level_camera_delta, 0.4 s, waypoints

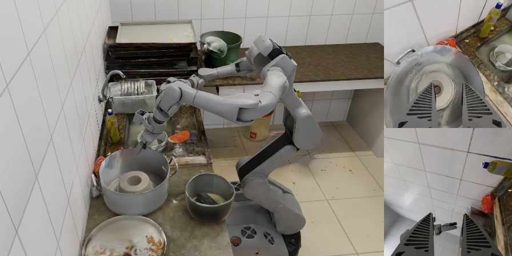R -170 973 1739, -58 -16 -80, -28 96 1, 69. L -236 1016 1300, -42 88 22, 48 0 88, 63. Camera 1254, 0 56 83, 100 0 0

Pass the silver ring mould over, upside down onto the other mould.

R500500500500500500501 L503502500500500499501
